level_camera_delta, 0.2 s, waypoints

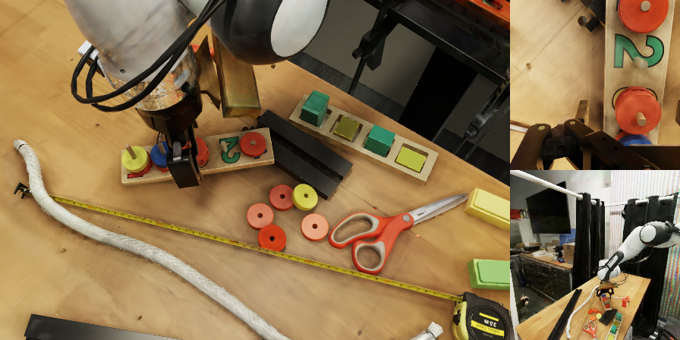R -86 529 301, 10 99 3, 14 1 -99, 78. Camera 555, 0 89 46, 100 0 0

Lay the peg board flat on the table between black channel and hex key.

R497503498499500501501
